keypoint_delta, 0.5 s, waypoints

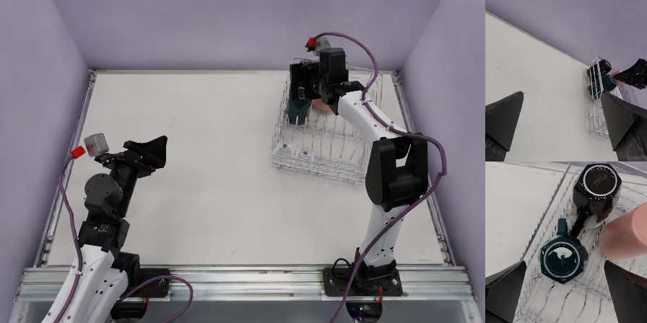R 196 791 699, -20 58 79, 98 5 21, 88. L -225 714 449, 14 -3 99, 76 -63 -12, 88. Camera 968, 0 87 49, 100 -1 0

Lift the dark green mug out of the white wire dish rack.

R495497507502502500501494503 L500500500
